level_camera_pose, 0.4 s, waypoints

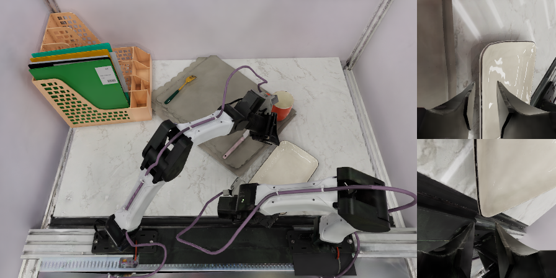R 188 892 238, 34 87 35, 55 -48 69, 27. L 209 888 491, 76 65 9, 60 -64 -48, 27. Camera 950, -2 87 49, 100 2 0
R547723310534587535555452569027 L552722373576565509560436452027

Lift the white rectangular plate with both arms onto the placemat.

R547730312530588536554453569027 L557730375575565510561436453027
